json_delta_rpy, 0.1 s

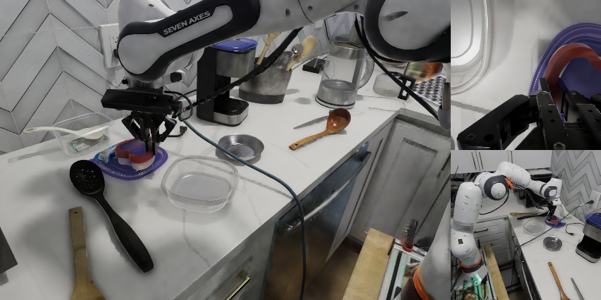R 664 87 60, -2 2 -100, 88 48 -1, 12. Camera 159 509 468, 47 -70 -53, -81 -58 6

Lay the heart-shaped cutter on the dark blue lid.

{"arm": {"position": {"x": 0.3, "y": -0.5, "z": -0.2}, "grip": 0.00}}
